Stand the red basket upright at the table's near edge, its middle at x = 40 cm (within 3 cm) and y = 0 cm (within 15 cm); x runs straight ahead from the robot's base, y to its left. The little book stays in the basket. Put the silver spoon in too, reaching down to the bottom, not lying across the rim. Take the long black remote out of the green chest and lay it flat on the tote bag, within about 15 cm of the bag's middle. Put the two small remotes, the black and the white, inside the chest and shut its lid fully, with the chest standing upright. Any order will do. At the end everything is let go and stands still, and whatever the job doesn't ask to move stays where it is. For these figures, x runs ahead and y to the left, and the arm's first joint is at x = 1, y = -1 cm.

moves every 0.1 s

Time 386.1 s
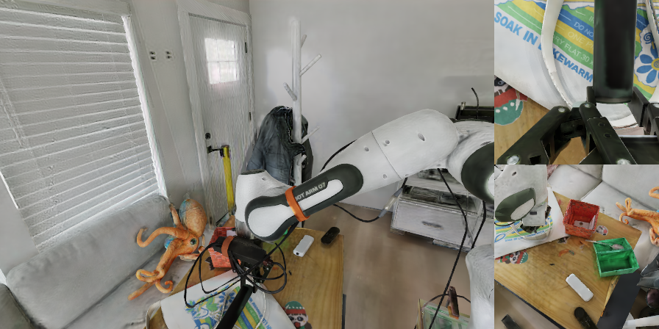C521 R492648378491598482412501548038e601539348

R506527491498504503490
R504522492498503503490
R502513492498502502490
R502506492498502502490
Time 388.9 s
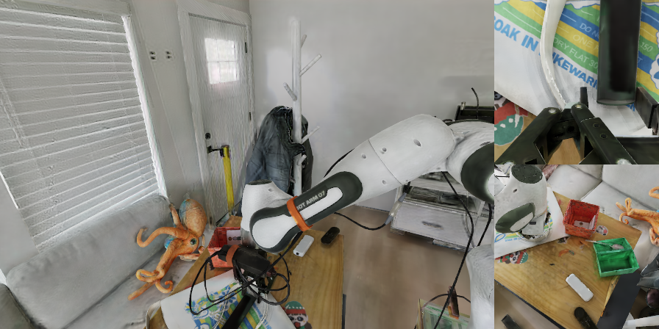C521 R493653376488597479414500550050e602539348

R510460510
R528464529504502497500
R544473547506502496500
R556483560508504494508
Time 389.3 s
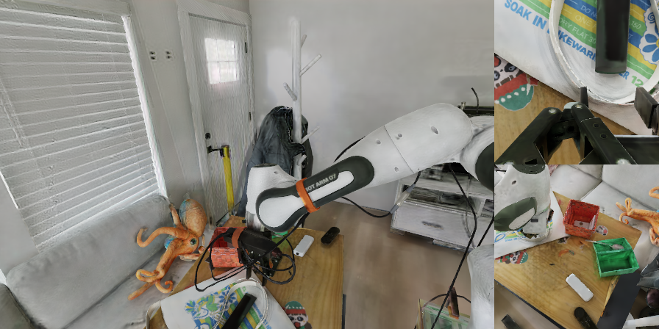C521 R499644385488598482414499552051e608537348

R563490563508504494508
R566492562508503494505
R566492560508502494500
R565491559508502494500
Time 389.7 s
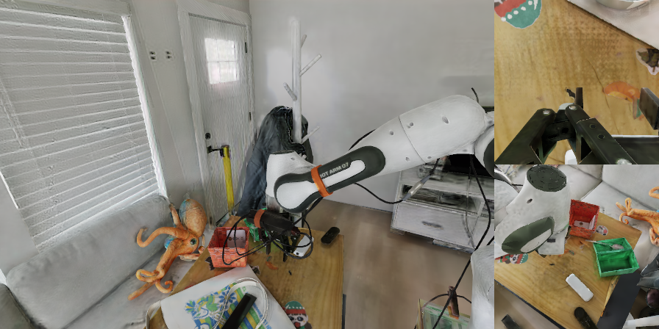C521 R517641405492599489417500555058e616535349

R564490558508503494500
R563490558508503494500
R563491558508502494500
R554492549506502495500
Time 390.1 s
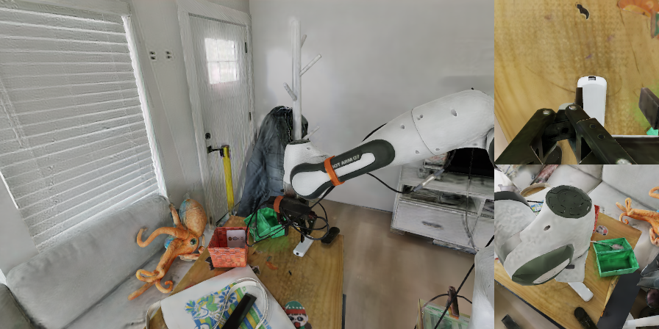C521 R535639424496600496419499558058e621534350

R545493540505501495500
R528495524504500496500
R515496512503499497500
R507497504502499497500
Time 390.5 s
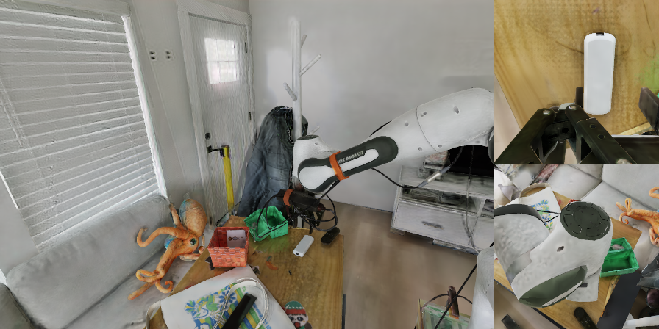C521 R542638431498600498420499559058e623534351

R505498502502499497500
R505498502502499497500
R505498502502499497500
R503497501
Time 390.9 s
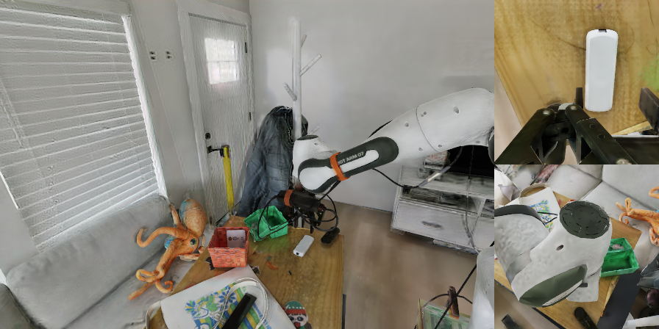C521 R543638432500600499419500558058e623534351

R502497500
R501498500
hold
hold
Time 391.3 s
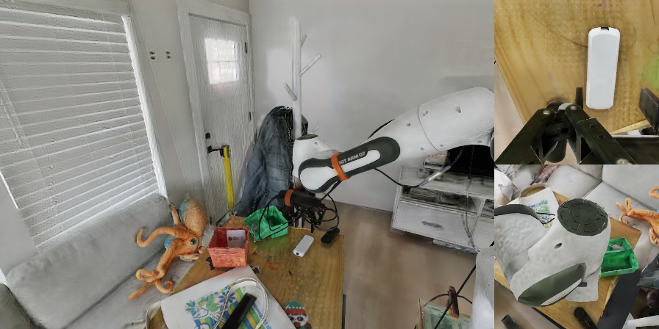C521 R544638432500600500418500558058e624534350

hold
hold
hold
hold
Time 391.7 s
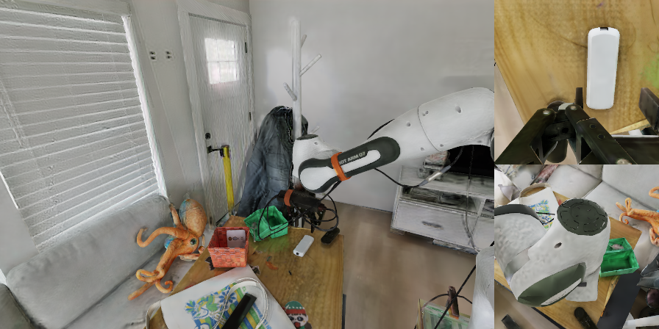C521 R544638432500600500419500559058e624534350

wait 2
R499509499
R499517499500501500500
R498530498
R497541500
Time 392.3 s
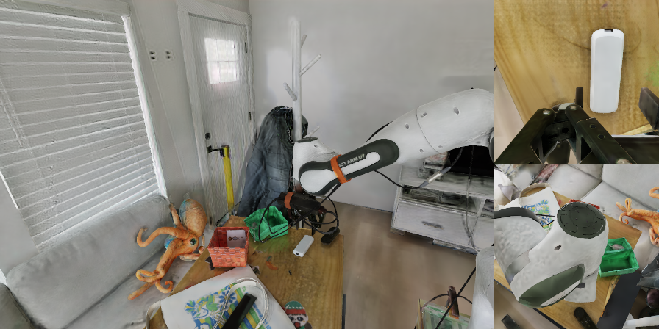C521 R544641431501600499419501559058e623534351

R496547501
R495548502
R495539502
R494530502
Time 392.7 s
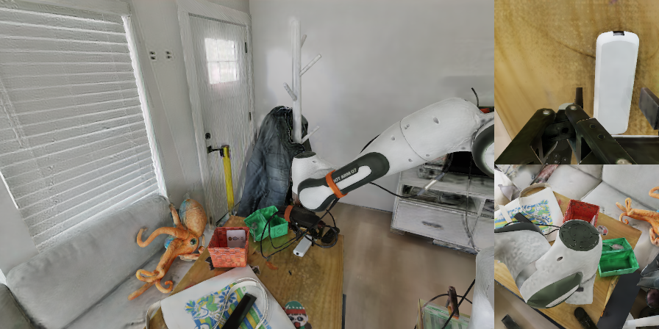C521 R545653431503600500419502559058e618535353

R494518501500501503500
R493510501500501504500
R493506500500501504500
R494505500499501504500
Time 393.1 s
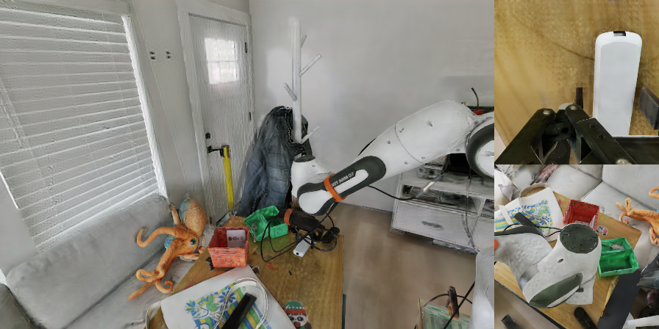C521 R545655431503600501419502559058e617535354

R494505499499501504460
R495505499499501504460
R496505500499500503460
R498504500500499502460
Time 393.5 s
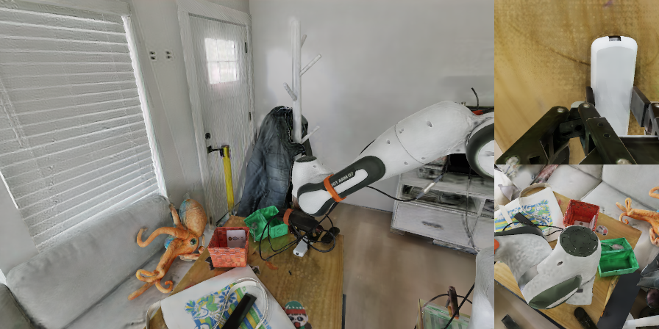C521 R543656431500600500420500561039e617535354

R499503501500499501460
R500503500500499500461
R501503500500499500461
R501503500
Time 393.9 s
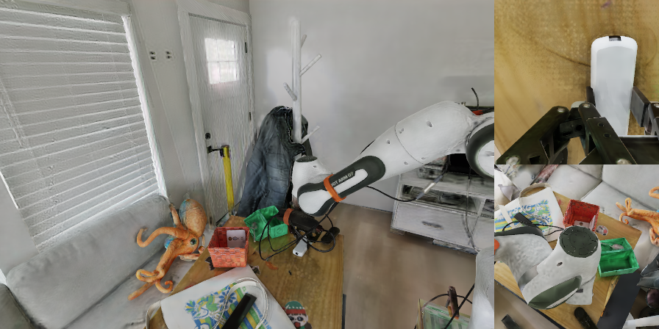C521 R543656431500600501420499560039e617535354

R501503500
R501503500
R501503500
R501503500
R501503500
R501503500
R501503500
R501503500
R501503500
R501503500
R501503500
R501491501500498499490
R500479501500496499490
R497456506500484499490
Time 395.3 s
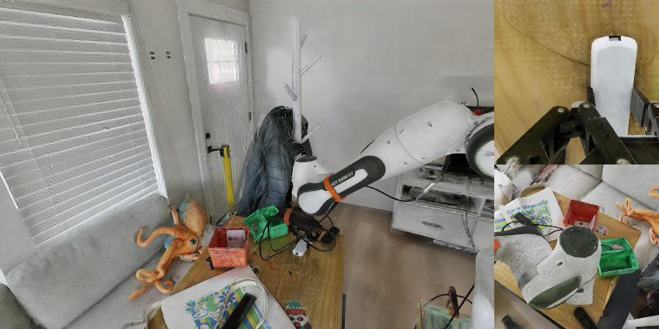C521 R543655431499600501418499557039e617535354

R494434509500474499490
R486429520500466499490
R480433528500463499490
R472455541500462498490
